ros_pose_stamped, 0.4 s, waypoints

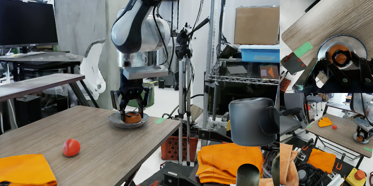R 610 -170 26, -2 1 -100, 54 84 0, 62. Camera 176 588 320, 46 -86 -23, -88 -47 0
pose: {position: {x: 0.6103, y: -0.1700, z: 0.0264}, orientation: {x: -0.281, y: -0.960, z: -0.004, w: 0.009}}
gripper: {position: 0.0616}

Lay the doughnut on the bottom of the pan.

pose: {position: {x: 0.6231, y: -0.1719, z: 0.0199}, orientation: {x: -0.279, y: -0.960, z: -0.002, w: 0.000}}
gripper: {position: 0.0214}
